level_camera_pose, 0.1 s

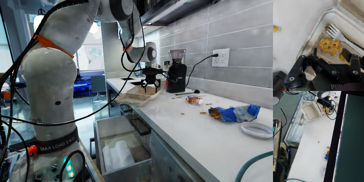R 95 233 960, -1 100 0, -100 -1 7, 69. Camera 269, -1 22 98, 100 4 0
R524558490499600500400499507069

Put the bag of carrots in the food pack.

R525549489500600499404500526069
